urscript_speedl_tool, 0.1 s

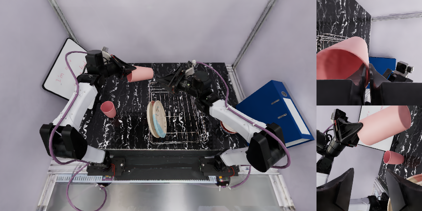R 9 541 450, -79 8 60, 27 93 24, 57. L -136 533 537, 59 33 73, 43 -90 6, 4. Camera 854, -1 86 51, 100 1 0

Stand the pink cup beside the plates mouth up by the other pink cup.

speedl(in_tool([-0.135, 0.016, -0.053, -0.65, -0.01, -0.27]), a=5) # right
rq_move(124) # right
speedl(in_tool([0.045, -0.108, 0.017, 0.56, -0.03, 0.36]), a=5) # left
rq_move(255) # left
